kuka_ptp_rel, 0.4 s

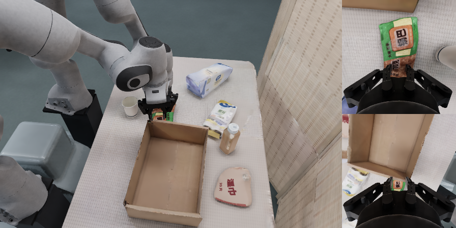R joints 16 8 20 -129 -4 138 71, 438 70 167, 2 1 -100, -97 -23 -2, 40. L joints 0 13 -1 -150 -1 164 45, 435 242 31, 1 -1 -100, -100 0 -1, 40. Camera 562 -532 884, -8 65 -76, 99 12 0

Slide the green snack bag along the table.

R: PTP_REL {A1 1.34, A2 1.65, A3 0.43, A4 2.27, A5 -0.81, A6 -1.01, A7 2.17}
R: GRIP(39.9)
L: PTP_REL {A1 4.48, A2 -0.71, A3 0.74, A4 -1.76, A5 -0.46, A6 1.01, A7 5.60}
L: GRIP(40.4)
